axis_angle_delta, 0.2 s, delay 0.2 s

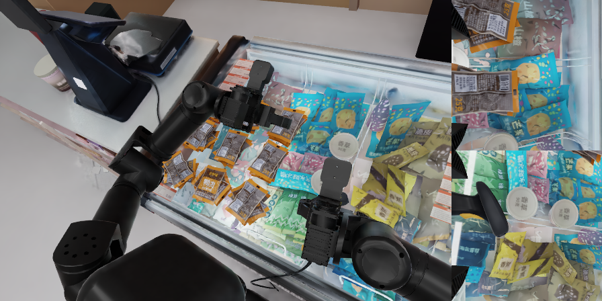R 367 -84 88, 46 8 -88, 14 -99 -2, 94. L 559 169 78, 47 -4 -88, -4 -100 2, 94. Camera 145 -164 820, 30 47 -83, 48 -82 -30

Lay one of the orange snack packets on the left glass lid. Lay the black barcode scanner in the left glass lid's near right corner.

right position: -2.7 2.7 -2.3; rotation: -0.25 0.96 -0.11 7.1
left position: 2.6 -2.0 -2.3; rotation: 0.13 0.97 0.20 7.9
